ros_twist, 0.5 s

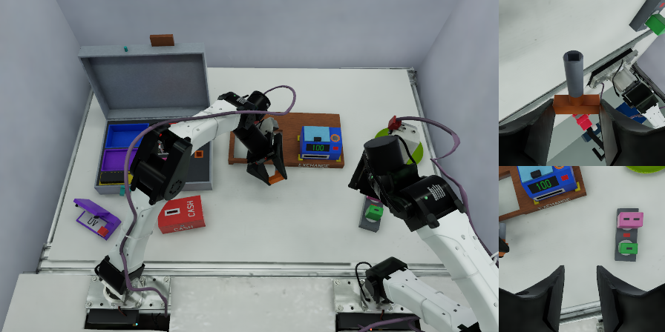R 217 -252 245, 71 -9 -70, -28 -95 -16, 34. L 291 -62 107, -30 -58 -75, 10 -80 59, 46. Camera -166 6 976, 49 0 -87, 1 -100 0

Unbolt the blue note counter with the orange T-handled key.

right_twist: {linear: {x: 0.060, y: 0.122, z: -0.003}, angular: {x: 0.16, y: -0.12, z: 0.03}}
right_gripper: {position: 0.034}
left_twist: {linear: {x: 0.033, y: 0.011, z: 0.036}, angular: {x: -0.02, y: 0.31, z: 0.34}}
left_gripper: {position: 0.033}
